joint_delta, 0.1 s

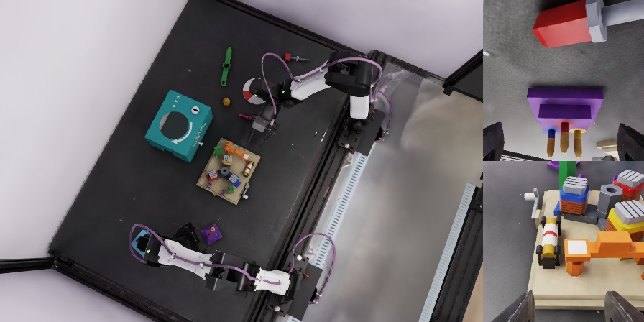R joints 14 107 44 6 -64 -55, 299 -76 61, 2 93 -37, 100 -1 3, 40. L joints 10 123 91 -80 20 -40, 319 300 45, -30 -40 -86, 81 -59 -1, 68. Camera 192 275 1369, 9 -20 -98, -90 -43 0

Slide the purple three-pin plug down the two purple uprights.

R500500500500500500499 L495496463542509492501
